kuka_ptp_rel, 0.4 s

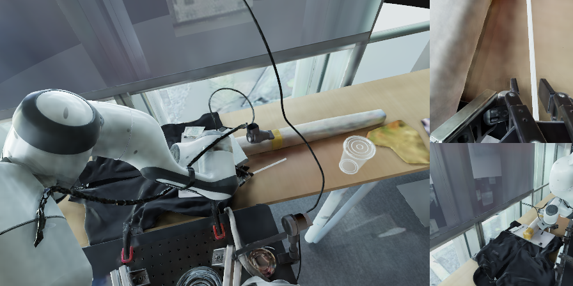R joints 29 72 -48 -114 -68 186 -25, 508 -256 15, 16 -63 -76, -97 -24 0, 30. Camera 44 -160 829, 61 0 -79, -16 -98 -12

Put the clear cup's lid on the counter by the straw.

PTP_REL {A1 0.03, A2 0.07, A3 -0.06, A4 0.00, A5 0.15, A6 0.09, A7 -0.11}
GRIP(29.7)
